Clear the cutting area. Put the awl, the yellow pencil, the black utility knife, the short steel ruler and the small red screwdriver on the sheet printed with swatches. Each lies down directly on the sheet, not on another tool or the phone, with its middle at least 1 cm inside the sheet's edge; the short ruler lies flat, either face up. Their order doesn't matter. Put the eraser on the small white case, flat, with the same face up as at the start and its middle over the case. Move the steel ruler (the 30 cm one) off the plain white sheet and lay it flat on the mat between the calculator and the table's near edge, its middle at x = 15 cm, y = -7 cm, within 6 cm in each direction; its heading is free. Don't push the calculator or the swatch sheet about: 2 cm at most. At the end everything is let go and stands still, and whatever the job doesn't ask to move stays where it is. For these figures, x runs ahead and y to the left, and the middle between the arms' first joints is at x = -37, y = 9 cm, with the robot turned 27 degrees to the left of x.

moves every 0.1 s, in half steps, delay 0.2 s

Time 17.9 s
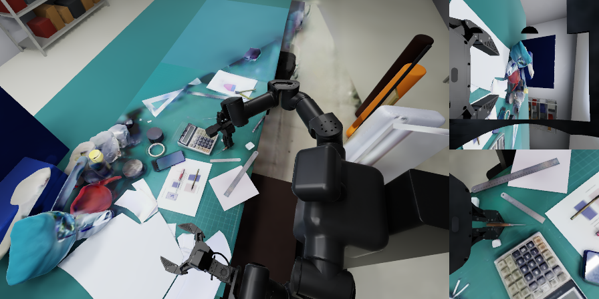C556 R509757424508599489440513579011e578672437 L448705289412524541542500591108e567737242

hold
hold
R496470497502498500490
R487440496502496502490
R442428469505486507490
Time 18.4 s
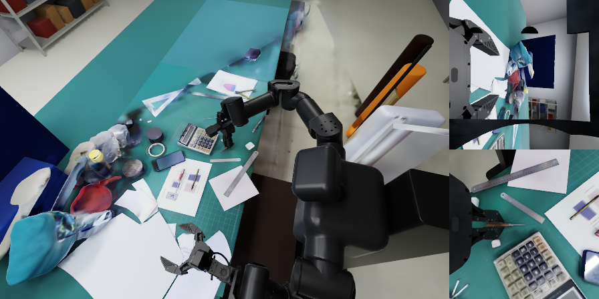C556 R509756424509599489440514579011e578672437 L448705289412524541542500591108e567737242

R406440445507478511490
R387464422508472515490
R385480422508472515490
R387492418508470515490
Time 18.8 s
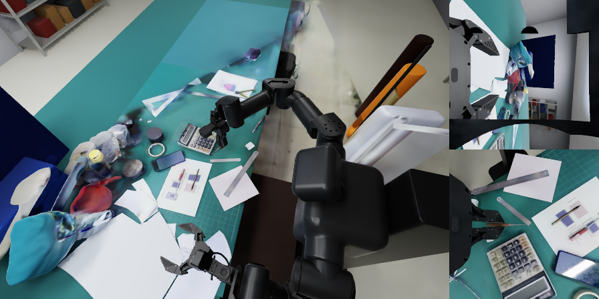C556 R497746416505600493431508572011e569668434 L448705289412524541542500591108e567737242

R385494418510470515490
R387496420510470515490
R387496418510468517490e431514436
R387496420510470515490e435516432
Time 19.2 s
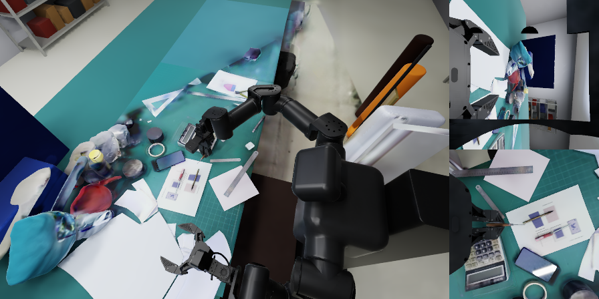C556 R475744400495600500418496557011e553669424 L448705289412524541542500591108e567737242

R392500415508470513490
R391506419508472513490
R389508421508474513490
R410522439507480509490
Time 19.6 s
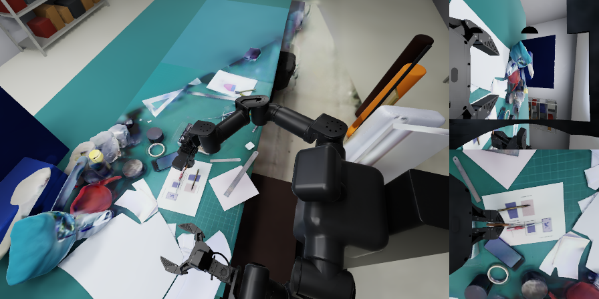C556 R455744386485599504409485539011e541671412 L448705289412524541542500591108e567737242

R428532455505486507490
R461540481502494504490
R485540494
R494530503
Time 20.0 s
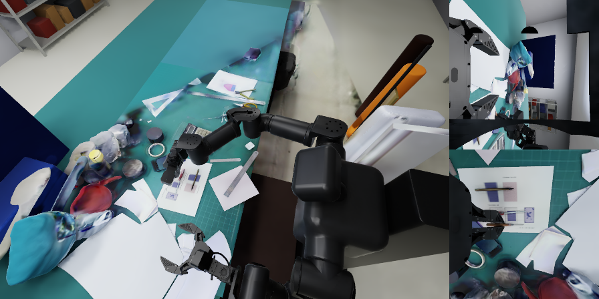C556 R435749373476597505406476523011e532674395 L448705289412524541542500591108e567737242

R496520502
R498508500500500500515
R498502500500500500515
R498498498500500500513
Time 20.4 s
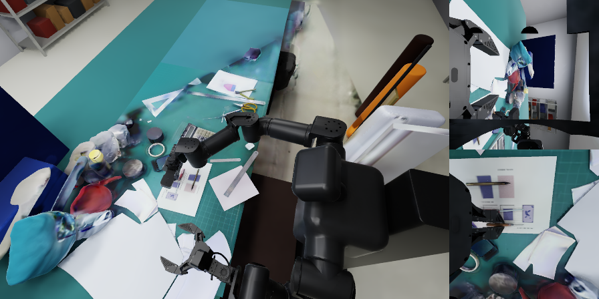C556 R434755373477597505406476523011e531676391 L448705289412524541542500591108e567737242

R498498498500500500506
R500498500
hold
hold
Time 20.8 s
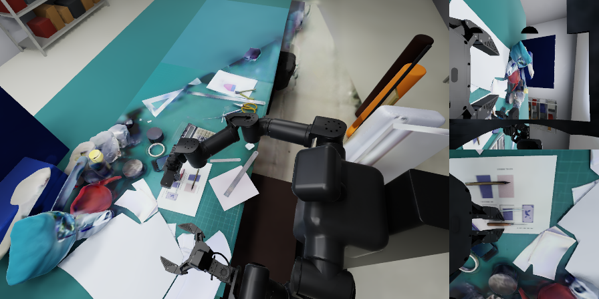C556 R433755372477597505406476523024e531676391 L448705289412524541542500591108e567737242

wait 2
R511468507500506500500
R522436511500510498500
R552432542498530496506
R582448572495550495506
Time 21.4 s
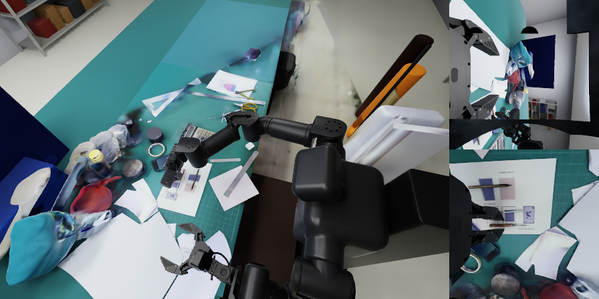C556 R436752373478597506406477526024e532675394 L448705289412524541542500591108e567737242

R602476590493562491510
R602488590493564489508
R582498570493552491508
R561502551495540493505e519512522
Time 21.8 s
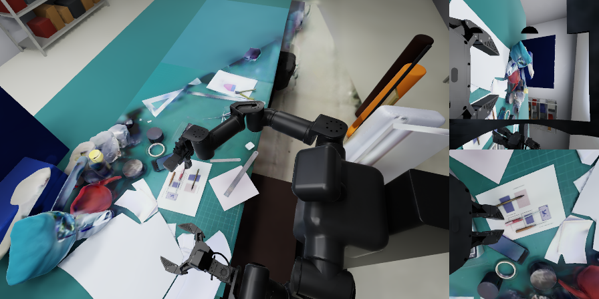C556 R450743386484598510418482554030e535672403 L448705289412524541542500591108e567737242

R541504537493524491505
R525504519500518498500
R523500519502520502500e496410513
R530486530504528501500e500404514
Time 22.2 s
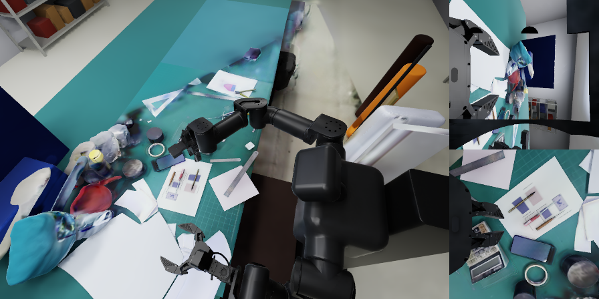C556 R464744398495600507436491576038e539671409 L448705289412524541542500591108e567737242

R544484547502538498500e508414519
R562484563499550496500e517426524
R574482575497560494500e524440531
R586484588495568493500e536458542
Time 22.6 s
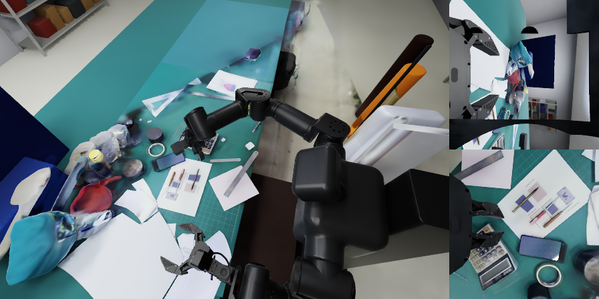C556 R468746401497600508444492582039e539662411 L448705289412524541542500591108e567737242

R593486597495572491500e545474549
R603488610495578489500e558486559
R610492617494580487500e569490564
R605496612495570489500e572488561
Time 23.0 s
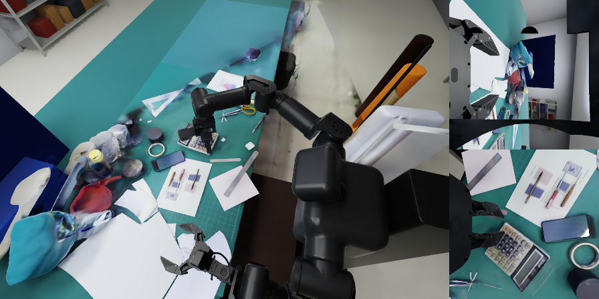C556 R481744412504600506473496596039e544655417 L448705289412524541542500591108e567737242

R594500601497558490500e571488553
R563506569501534494500
R537510538502516498500
R516506514
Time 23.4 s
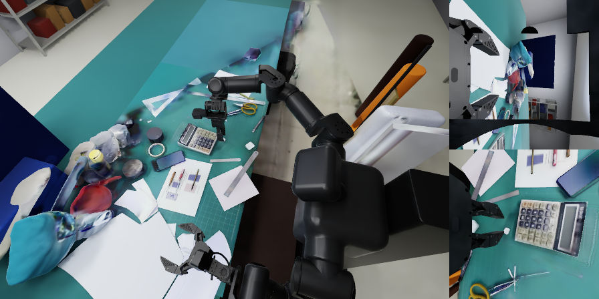C556 R501744432513599497520500598039e557653428 L448705289412524541542500591108e567737242

R505502507
hold
hold
hold
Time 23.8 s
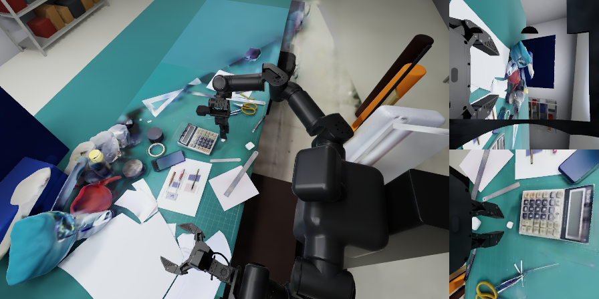C556 R505745435514599497524500597039e560654430 L448705289412524541542500591108e567737242

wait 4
R492514501
R484528504
R486538502
R490542501
R498538500
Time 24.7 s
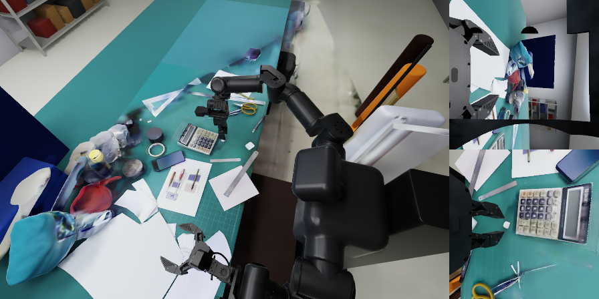C556 R502748436513599497524500597039e558655429 L448705289412524541542500591108e567737242

R504532499e493500495
R504522499e496494497
R506514503
R502506502500500500496
